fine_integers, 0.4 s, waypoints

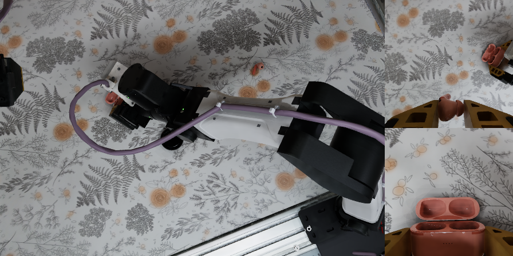R 386 42 21, 53 45 -72, 64 -76 0, 60. L 395 187 255, 35 -11 -93, -33 -95 -1, 20. Camera 133 -6 762, 18 -8 -98, -36 -93 1
38558,4181,2109,-25289,-9241,-10278,5975,39541,18749,25452,29919,-5029,5704,2029

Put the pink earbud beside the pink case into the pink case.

38679,5190,5231,-25067,-9100,-10924,5440,39860,18748,25384,29872,-4984,5711,1426
